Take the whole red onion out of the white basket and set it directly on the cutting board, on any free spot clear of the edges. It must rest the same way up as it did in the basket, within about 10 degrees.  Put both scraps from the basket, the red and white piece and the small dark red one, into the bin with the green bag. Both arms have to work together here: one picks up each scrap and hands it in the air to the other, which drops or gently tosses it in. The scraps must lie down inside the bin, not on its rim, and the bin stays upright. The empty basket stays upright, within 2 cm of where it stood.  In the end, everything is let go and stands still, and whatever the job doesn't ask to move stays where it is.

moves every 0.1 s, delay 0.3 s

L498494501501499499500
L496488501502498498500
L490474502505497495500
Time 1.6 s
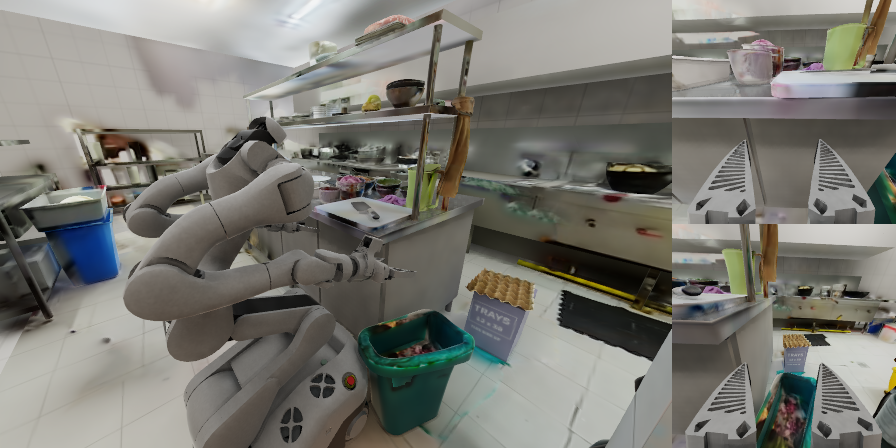C521 R555610431573535558563498422119e417561343 L469612534572535560564501423119e344558428

L486464504507495493500
L481456504509493492500
L478450504510493491500e493465494
L477448504510493491500e492467499
L480448503509493490500
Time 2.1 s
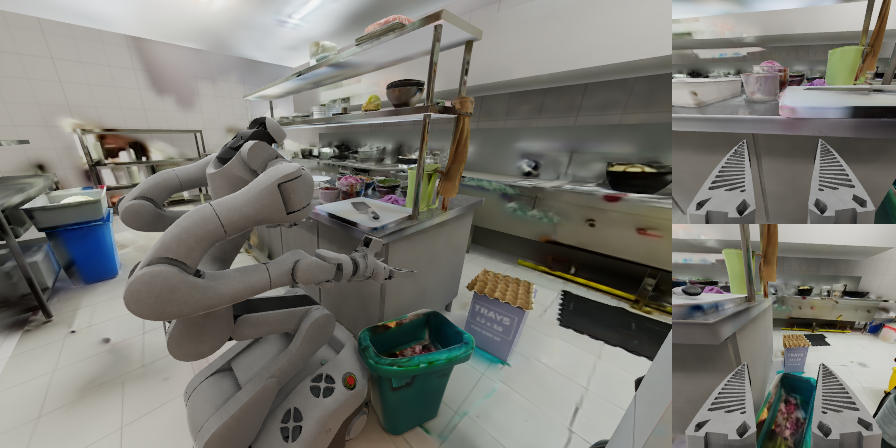C521 R555610431573535558563498422119e417561343 L465597535570521568569501428119e344549424

L482451505509493491500
L483454508509494492500e497490501
L491462514507495494500e494503509
L500470518504497495500
L508478524502498497500
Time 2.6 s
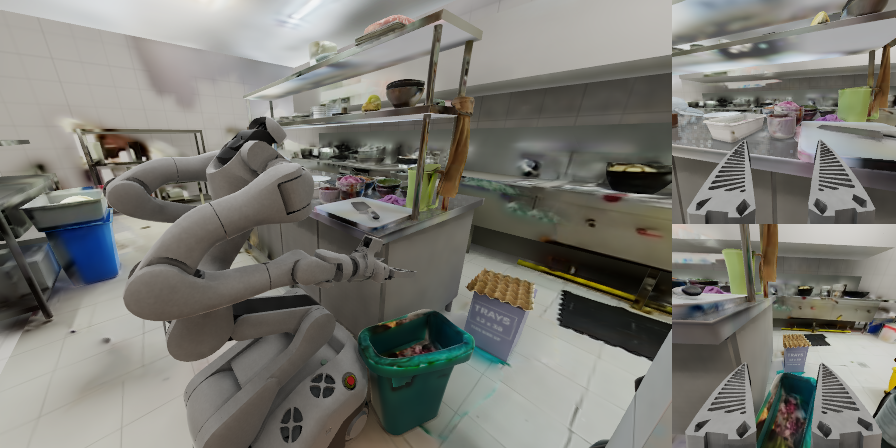C521 R555610431573535558563498422119e417561343 L456573538564500577577501436119e343540421

L512484528
L515486530
L516485530e504551527
L516484530e507553533
L517484528501500499500
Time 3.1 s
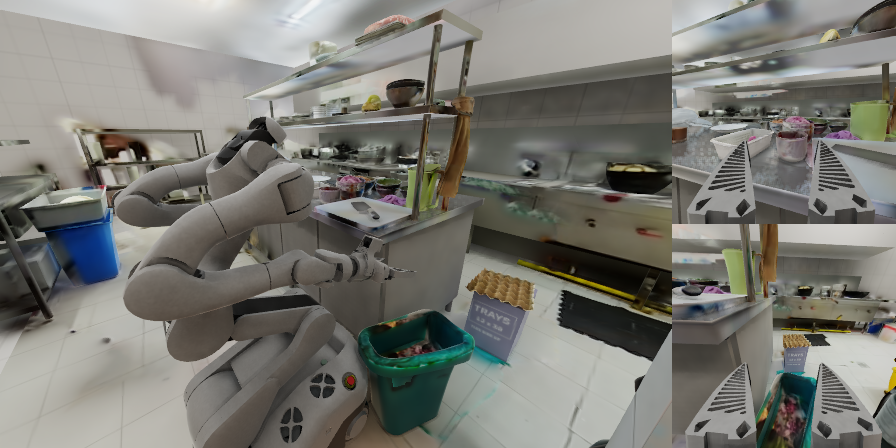C521 R555610431573535558563498422119e417561343 L457562549560493580580500440119e343550427

L517484529
L517484530
L517483530501499499500
L516484530
L516484530501499499495e525533553
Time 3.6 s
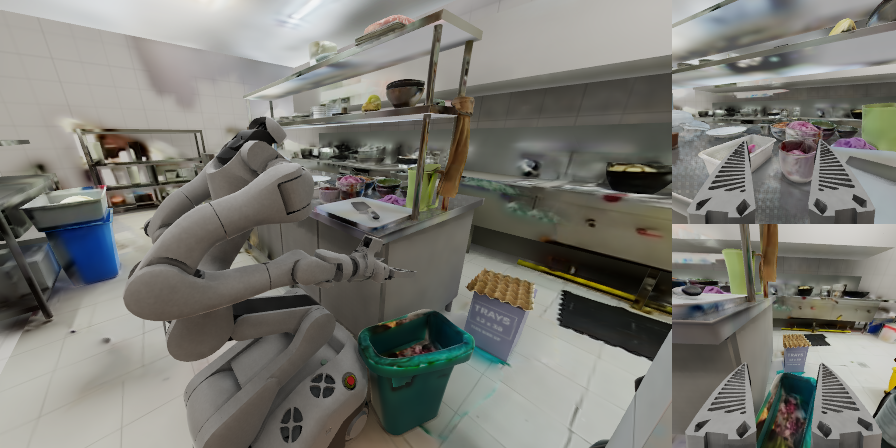C521 R555610431573535558563498422119e417561343 L465556565560493580580500440119e348575442

L516484530501499499495e524526553
L517484530
L516484530
L515484531
L515484531
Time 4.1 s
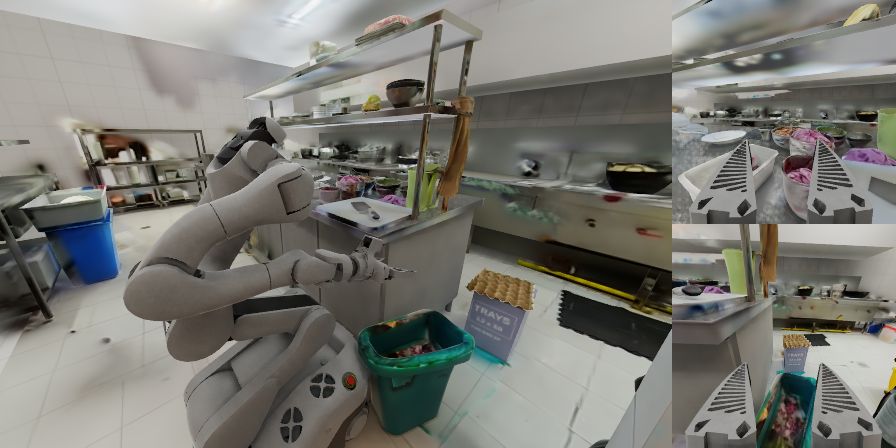C521 R555610431573535558563498422119e417561343 L472551580558493581581500442114e361593466

L514484531501499499500
L514485531
L516486529
L515486530
L514487530499499501494
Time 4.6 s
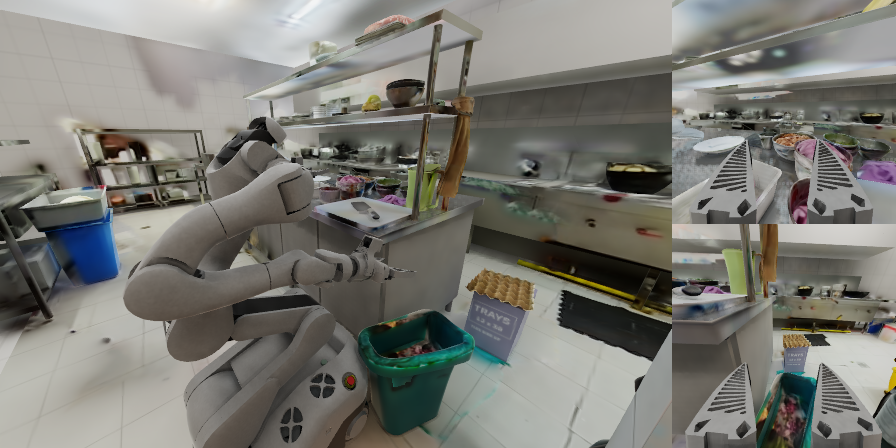C521 R555610431573535558563498422119e417561343 L480545595557492582582500442114e375598487

L514489528497499502494
L512491527494500504495
L510493526491500506500e532477550
L506493526488500509500e528463558
L503494527487500510500
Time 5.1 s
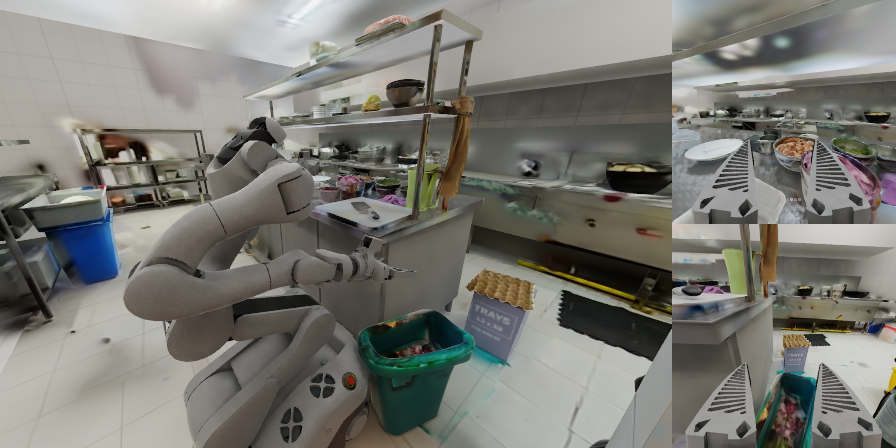C521 R555610431573535558563498422119e417561343 L488541611557499582582500443106e388593508

L499491529487499511494
L499495531485499512494e461398549
L496495535484498513495e450372538
L486495542483495514500e468370527
L481492545483494514495e498386520
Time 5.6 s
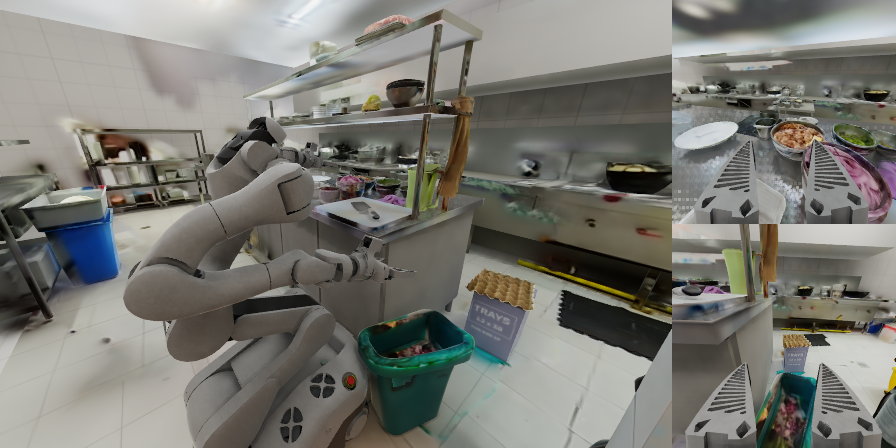C521 R555610431573535558563498422119e417561343 L494543619559524577580499439100e394574529

L478476547486494510500e522412516
L487474532487498508500e533430513
L491477523486501508500e537429509
L488481509487504508500e523423498
L482484500489505508500e511414487
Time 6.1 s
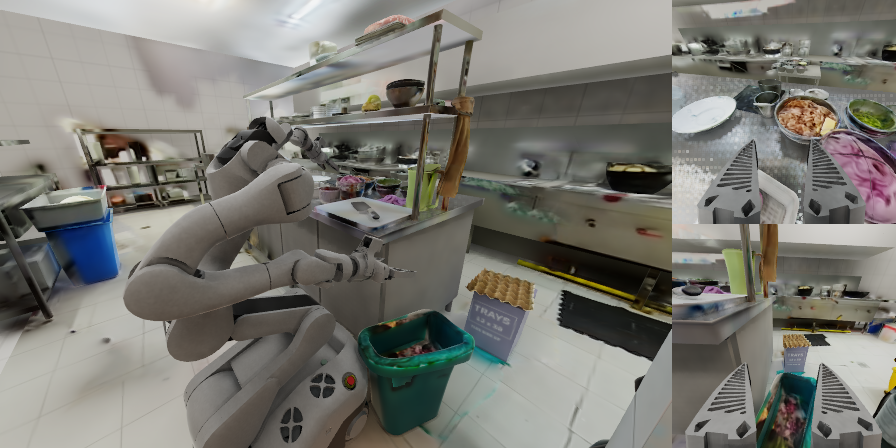C521 R555610431573535558563498422119e417561343 L494551632548559565580501440093e390528542

L470488494489506508495e502413479
L460493490489507509495e503414472
L451496485487508510500e509414467
L445498482486509511500e516421466
L439497483487509511500e520432467
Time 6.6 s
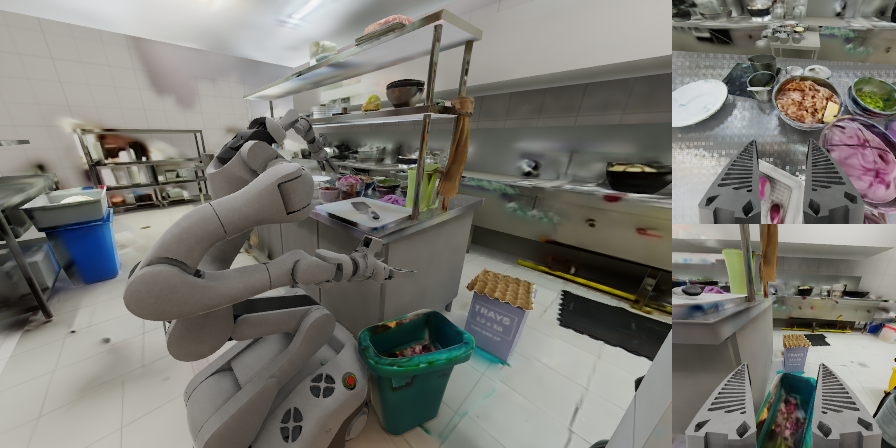C521 R555610431573535558563498422119e417561343 L492555632542576549575502434089e400502542

L438492485488507510500e520446471
L444488488490506509500e519459476
L459485493494504506500e515470481
L472488493496503505500e514479486
L491487496499503502500
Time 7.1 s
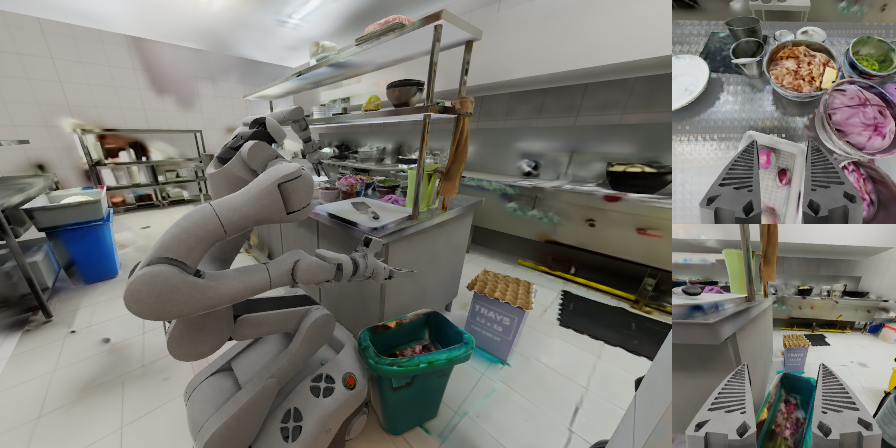C521 R555610431573535558563498422119e417561343 L481562624536588531566500425088e407483535

L496497496498503502500
L495501497498502502500
L497502498499502502500
L496503499e511495495
L496502499499502501500e512495495
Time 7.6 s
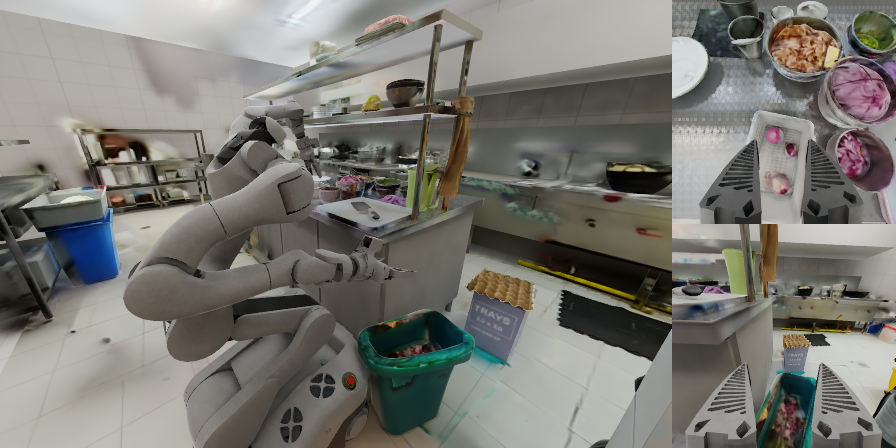C521 R555610431573535558563498422119e417561343 L470560621530593522562499422088e413476531

L500493501501502501500
L498498499499502501500
L496501499
hold
hold
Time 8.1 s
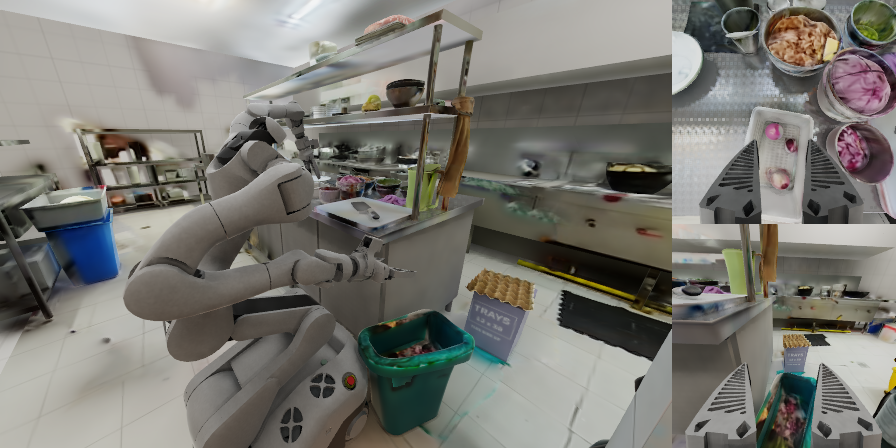C521 R555610431573535558563498422119e417561343 L467562619529594519560498420088e417474529

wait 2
L501502503502501502494
L502503506503502502494
L506506510506503503490
L507508515509504505493
L509514514509505505490
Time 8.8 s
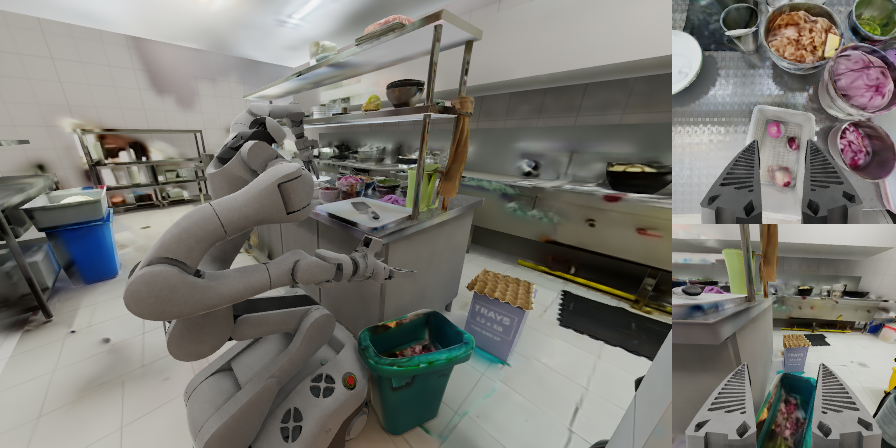C521 R555610431573535558563498422119e417561343 L467562620527594520559500419083e418474529

L509518513508505504493
L506524508505504503495
L505528504503502502500
L503529501
L502526500
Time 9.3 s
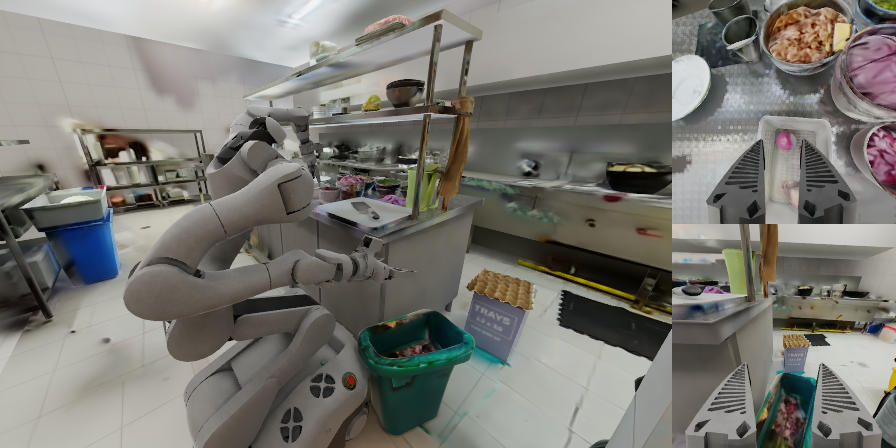C521 R555610431573535558563498422119e417561343 L470568628522592532552517416066e416476530

L502521499
L502512499
L501510499
L502510499
L502510499
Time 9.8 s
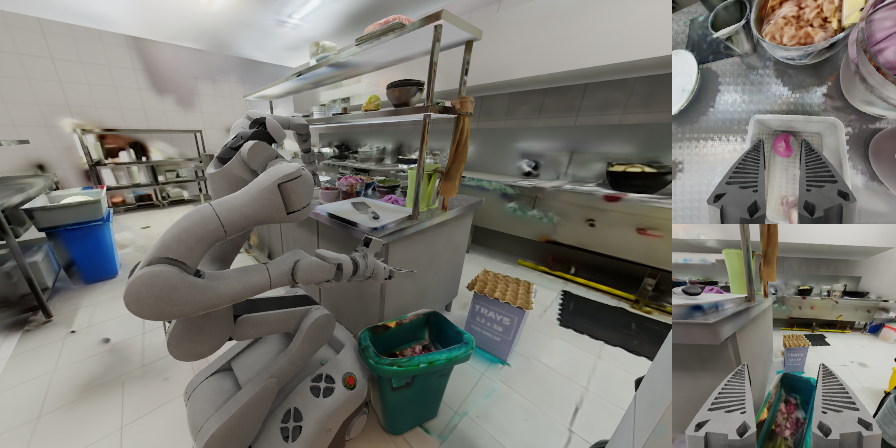C521 R555610431573535558563498422119e417561343 L471580629520592534551519416065e414480534

L502508499
L502507499
L502506499
L502506499
L502506499
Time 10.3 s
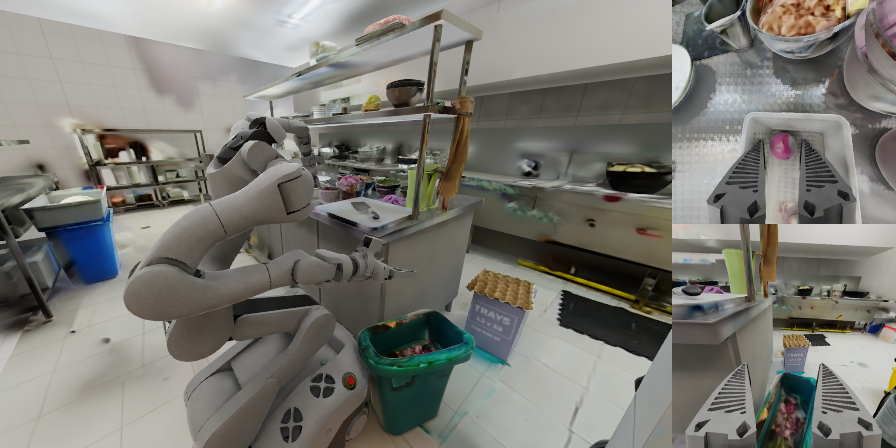C521 R555610431573535558563498422119e417561343 L471583629520592534551519416065e413482535

L502506499e502499499
L502504499499500499474
L503498500500501499474
L502498500500500499490
L500499501500500500490
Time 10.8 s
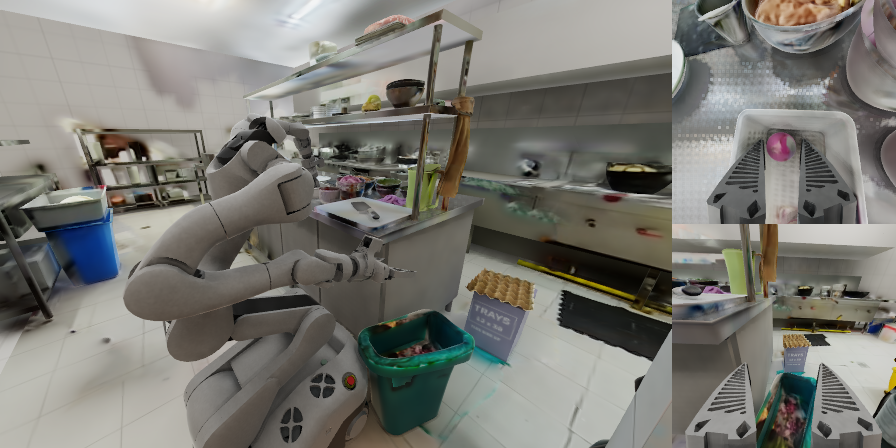C521 R555610431573535558563498422119e417561343 L471587629521592533551519416058e414482535

L500499500500500500490
hold
hold
hold
hold
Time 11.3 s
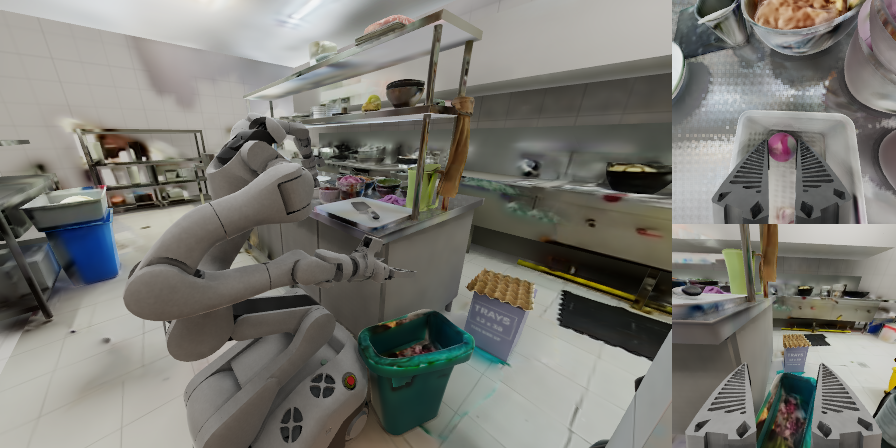C521 R555610431573535558563498422119e417561343 L471586629521592533551518416050e414482535

hold
L499494500
L499488499
L498474497
L497464496
L497461490501501500490
L496464484501502500490
L497475475500504500490
L498485470500504499490
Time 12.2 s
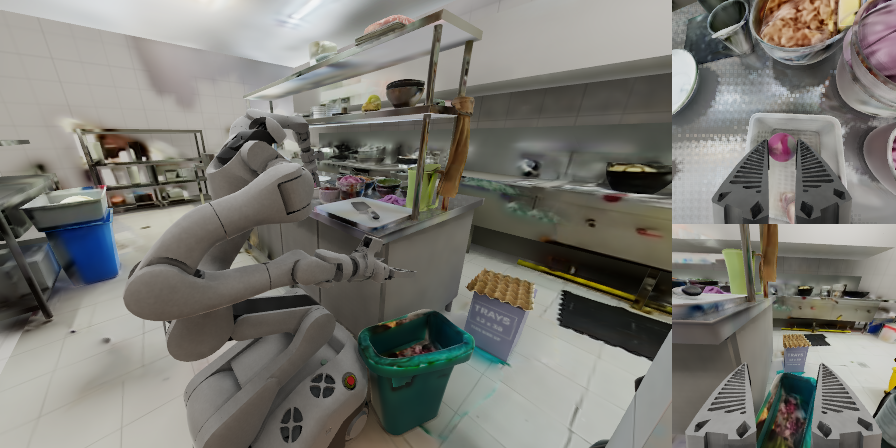C521 R555610431573535558563498422119e417561343 L470576627521592533550518416050e413478532

L498491467500505499490
L498493464499505499490
L499493463499505499490
L499493463500505500490
L498494464500505500490e475496488
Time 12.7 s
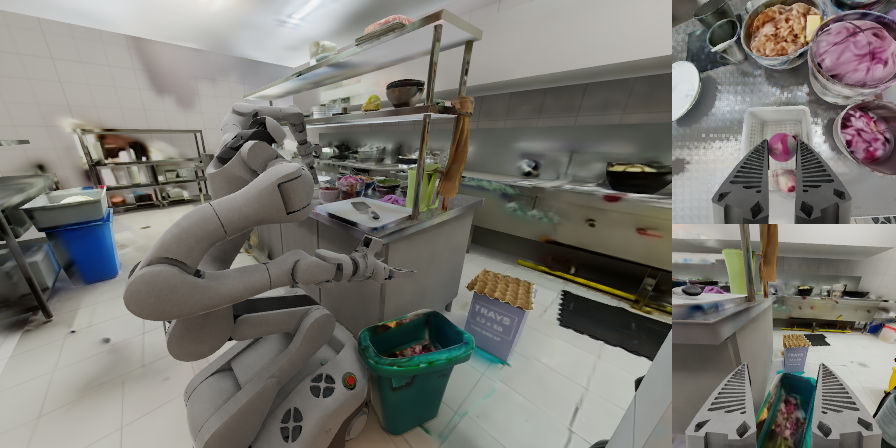C521 R555610431573535558563498422119e417561343 L469567614523592532544519412050e400473527

L498494464500505500490e477496487
L500490465501506499490
L499492465500506499490
L500494464499505499490
L500495465500505499490e484496487
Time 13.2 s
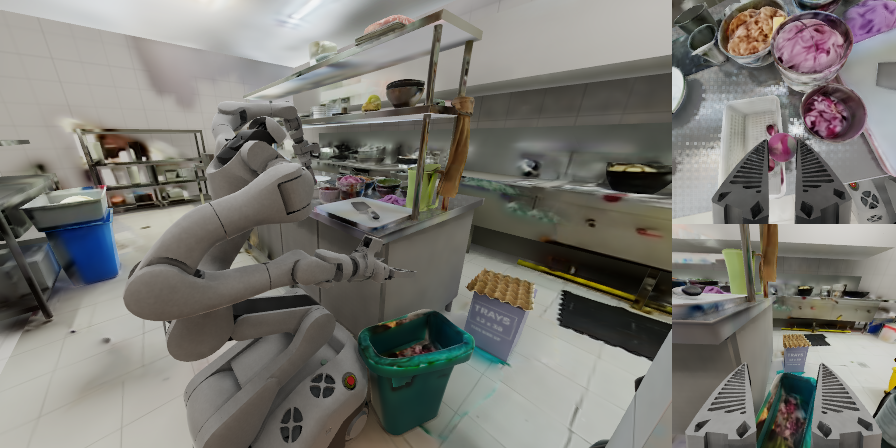C521 R555610431573535558563498422119e417561343 L467565596526592530536519409050e388472522

L504497467500506500490e489493487
L512492470501507499490
L517498471501507500490
L521502471501507500490
L522504472500506500490
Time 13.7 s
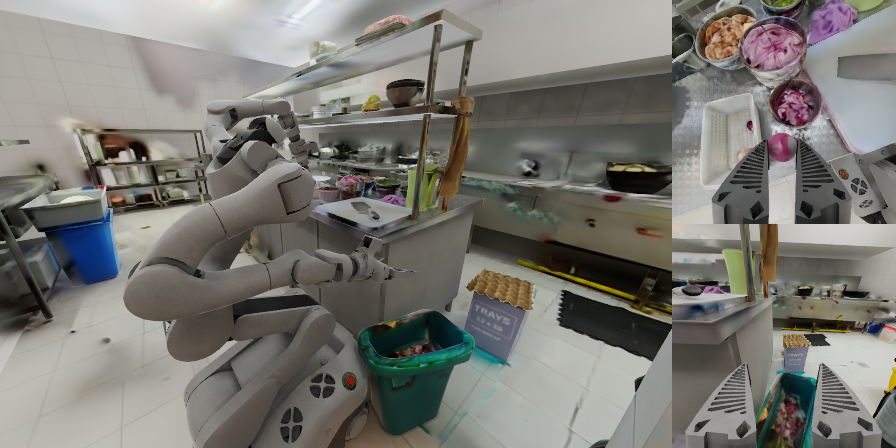C521 R555610431573535558563498422119e417561343 L468563579529592526527518405050e380471517

L522505473500506500490
L522506473500507500490
L522506472500507500490
L522506472500507501490
L522506473500507501490
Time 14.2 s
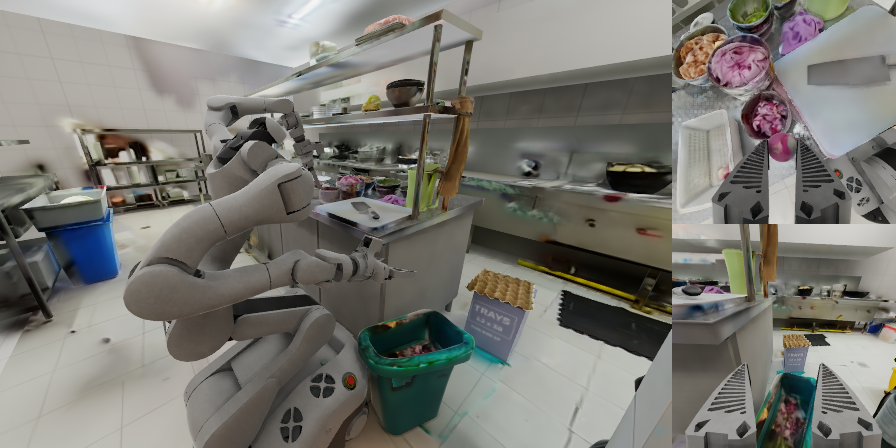C521 R555610431573535558563498422119e417561343 L478564565532592523516519403050e382468515

L521509473499506501490
L521511472499506500490
L520513473500505500490
L520514473500504501490e521490495
L519514476500503501490
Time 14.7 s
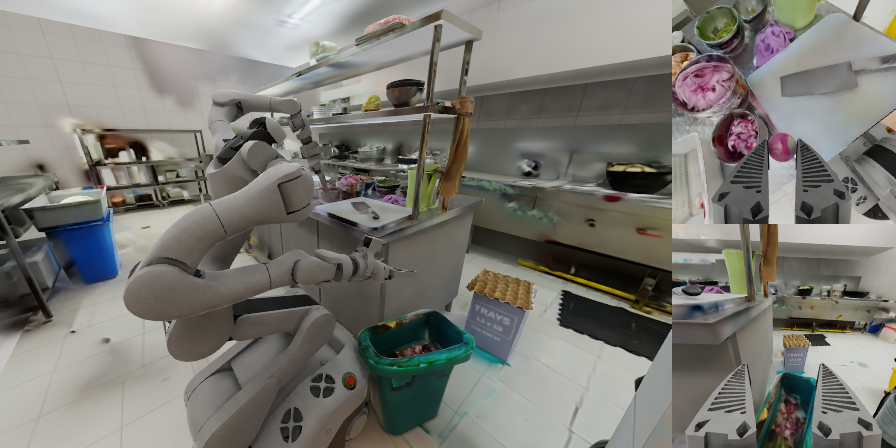C521 R555610431573535558563498422119e417561343 L490567551535592519505519402050e389463513

L516515480
L511511486500502500490
L507511490
L506513492
L505513491
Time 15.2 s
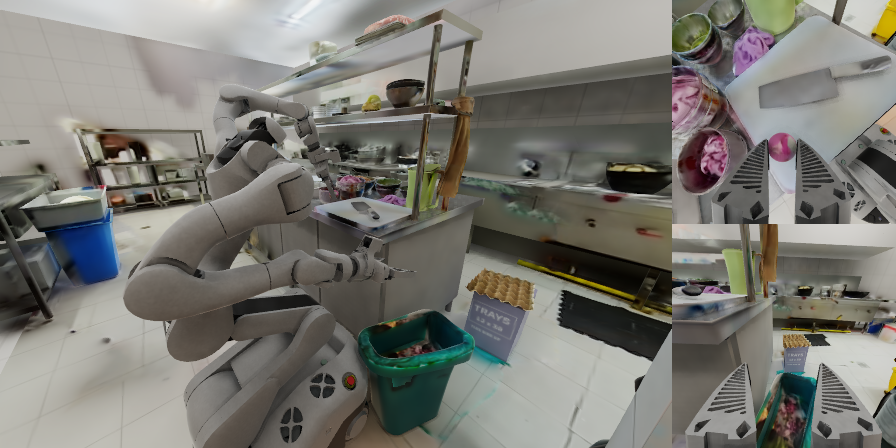C521 R555610431573535558563498422119e417561343 L499572540536592518500519402050e397460512

L503508494
L502507496
L502507497499501500490
L501508497e502505508
L500507498
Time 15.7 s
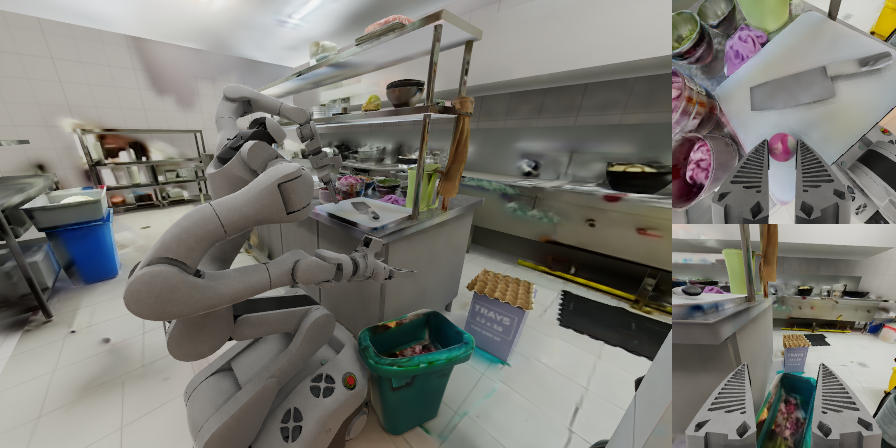C521 R555610431573535558563498422119e417561343 L501577537536592518499519402050e400460513

L500507499
L500507500
L500507500
L500505500
L500502500
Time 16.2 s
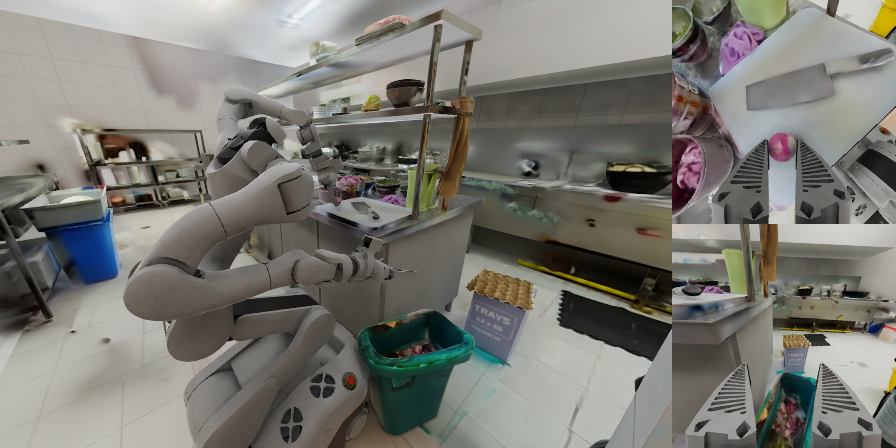C521 R555610431573535558563498422119e417561343 L501580536536592516498518402050e401461515

hold
hold
hold
L500501500500500500516
L500501500500500500516
L501501500500500500511
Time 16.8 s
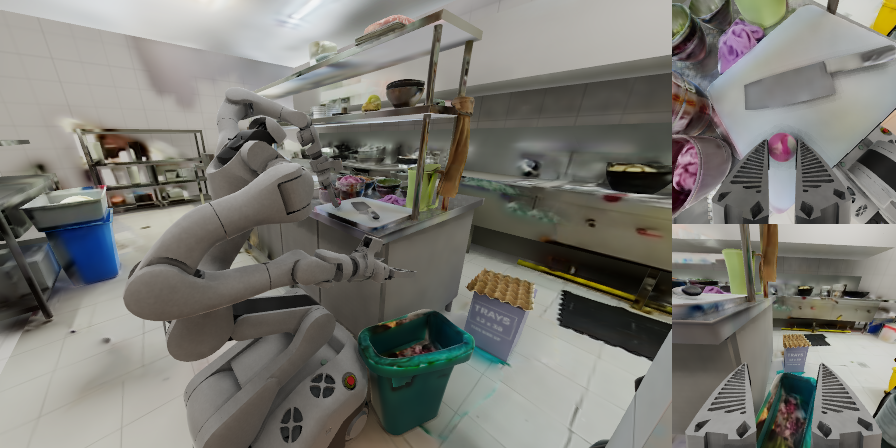C521 R555610431573535558563498422119e417561343 L501581536536592516498518402050e401461515

hold
hold
hold
hold
L499494500
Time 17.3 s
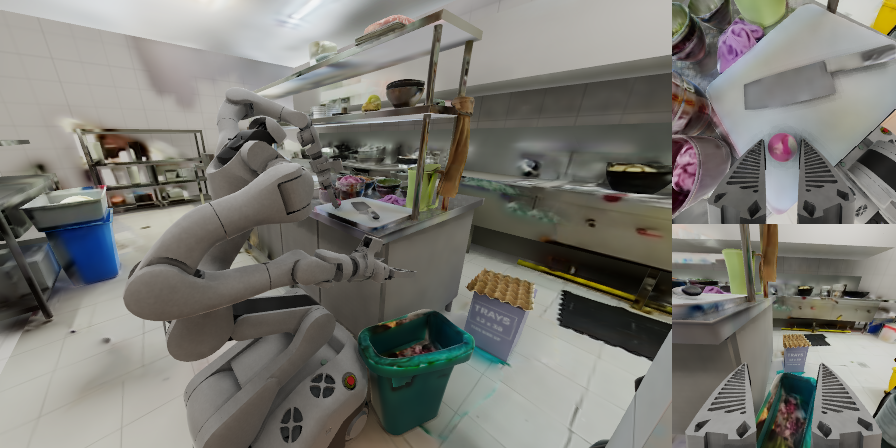C521 R555610431573535558563498422119e417561343 L501582536536592516498518402063e401461515

L499487499
L497474498
L494465497
L493463504
L492465510
L490477520
L490488526
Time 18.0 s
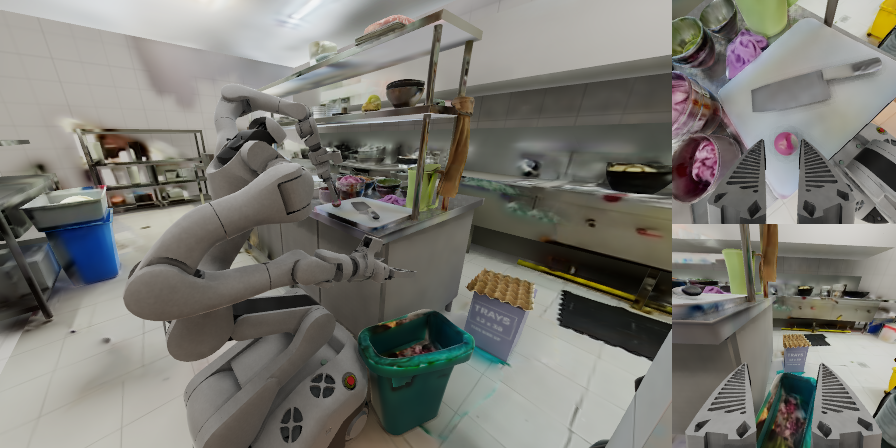C521 R555610431573535558563498422119e417561343 L500571536536592516498518402063e398460512

L489495528
L489498528498499501500
L488501528497497501500e499502502
L487502529497495501500e502498498
L490496530498494500500
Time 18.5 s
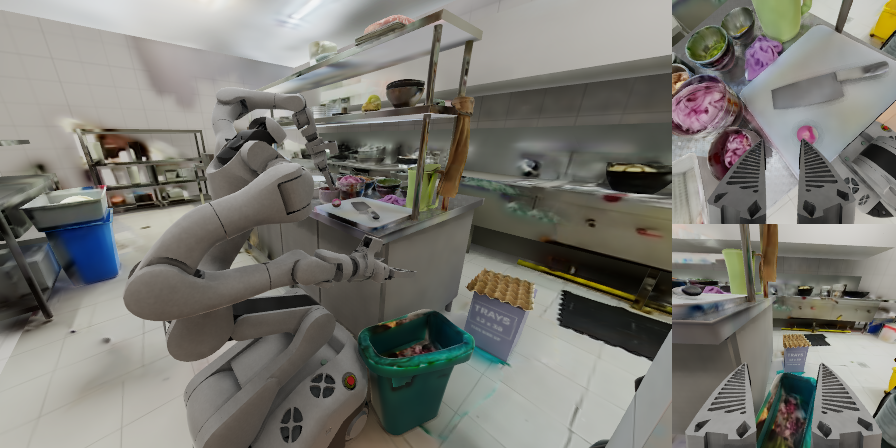C521 R555610431573535558563498422119e417561343 L495562551536592517498519402063e393462514

L489497530497493501500
L486502530496493502500
L485503531496493502500
L486503530496492502500e514498502
L486503530496492502500e516498502
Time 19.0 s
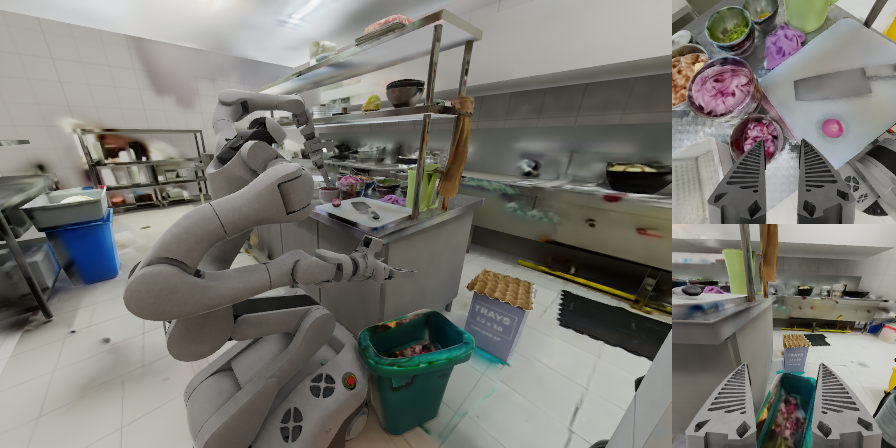C521 R555610431573535558563498422119e417561343 L490562565533593517507515401063e394463516

L488500531497493502500
L488502530496492502500
L487503530496492502500
L486503531496492502500
L486502531496493501500
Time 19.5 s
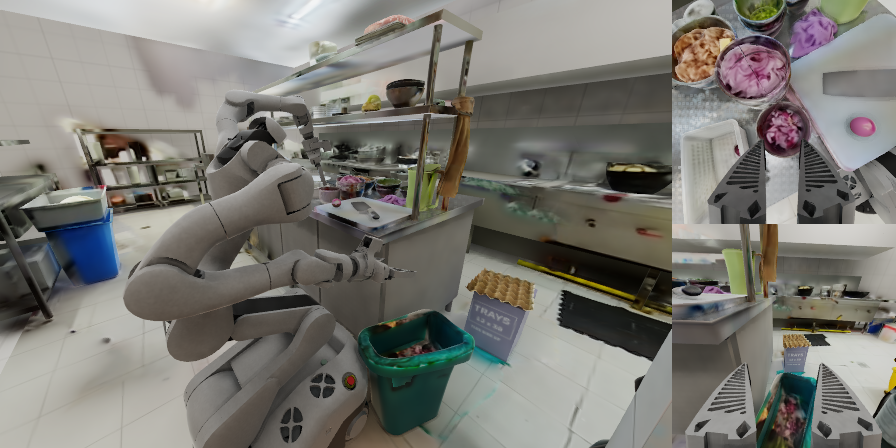C521 R555610431573535558563498422119e417561343 L483563581528595515519510402063e401464518

L487502531497493501500
L488502530497492502500
L488503531496492502500
L488503532496493502500e530518515
L488503531497493502500e531522516
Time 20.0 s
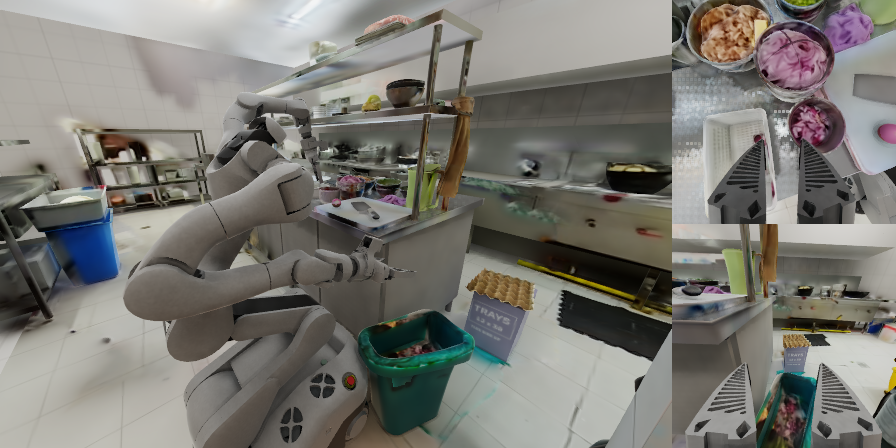C521 R555610431573535558563498422119e417561343 L476563597524596513532505405063e412466522

L487508527495492501500
L488508528496493502500
L492514522498495502500
L495520516499496502500e519527513
L497525507498498501500
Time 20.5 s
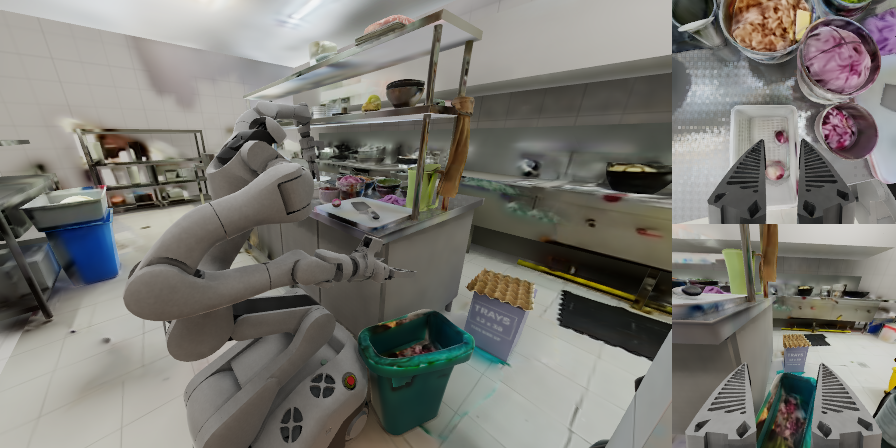C521 R555610431573535558563498422119e417561343 L470563613520597509544499410063e428475528

L497528500
L499523498
L501518497
L500514497
L500512497e490500503
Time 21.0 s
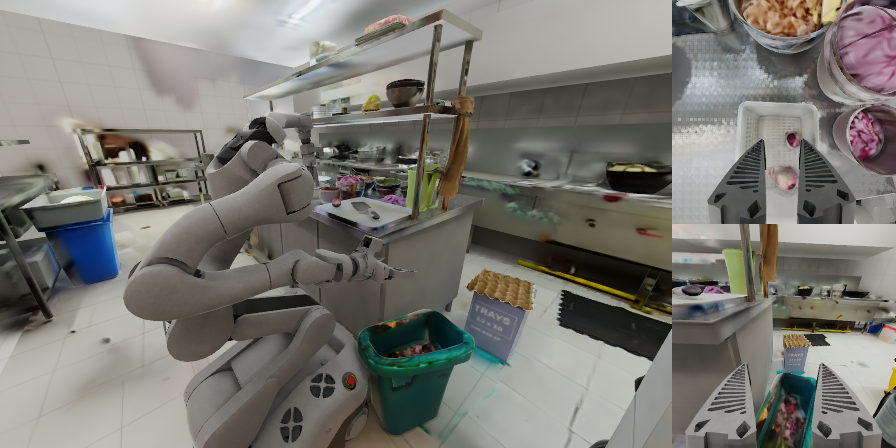C521 R555610431573535558563498422119e417561343 L468573619517598509548500412063e435485533

L501509497
L498509498
L499507498
L501506497
L501507497
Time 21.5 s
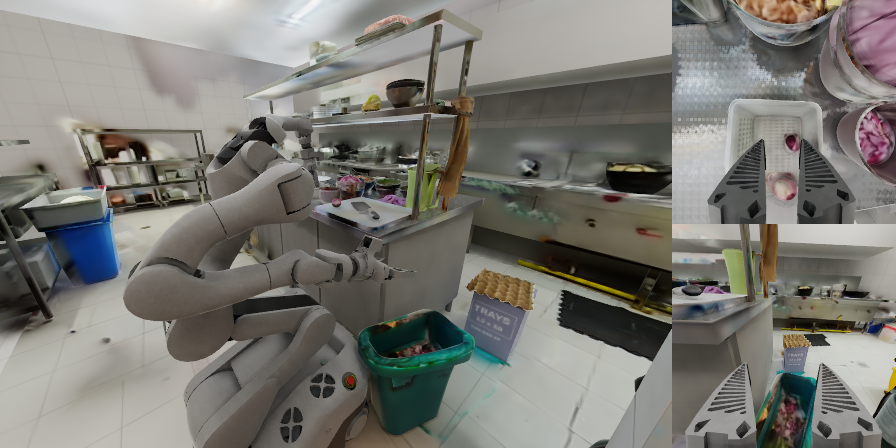C521 R555610431573535558563498422119e417561343 L468579619518598509548499412063e431485534

L501507497
L501505497
L501502497
L501501498
L501501498
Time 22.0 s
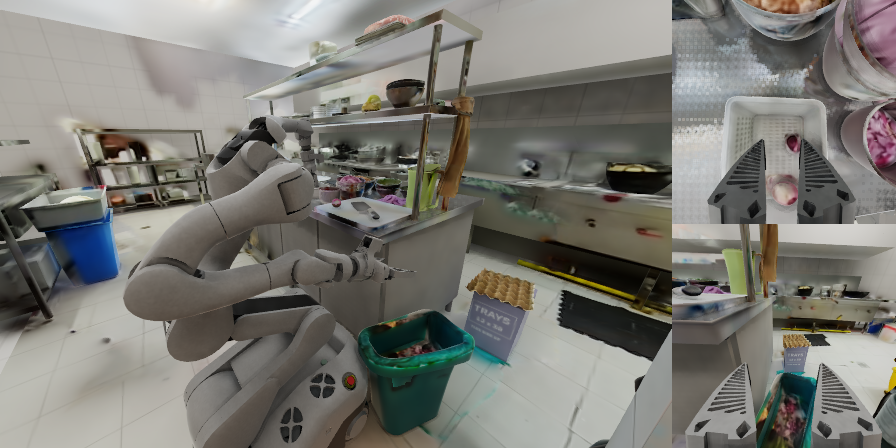C521 R555610431573535558563498422119e417561343 L468582619517598509548499412063e430486535

L501501497
L501500497
hold
hold
hold
L501502499
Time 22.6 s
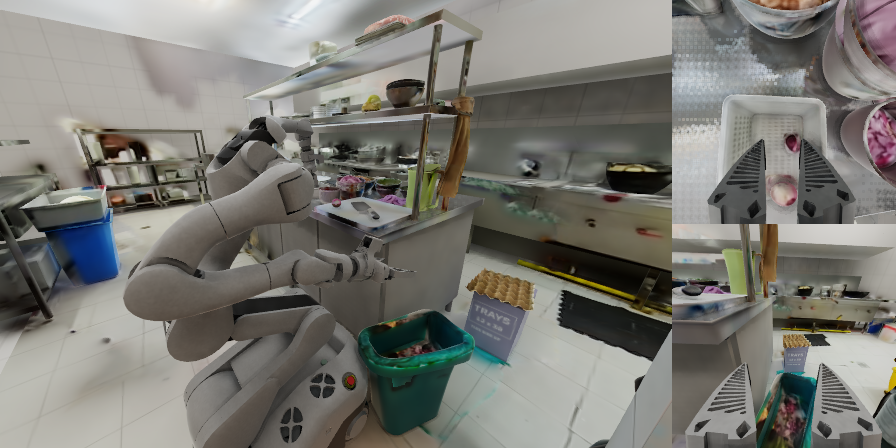C521 R555610431573535558563498422119e417561343 L468582618518598508548499412063e430486535

L501505499
L499506500
L499506500
L499507500500500499500
L499507499
L498506500
L500505500
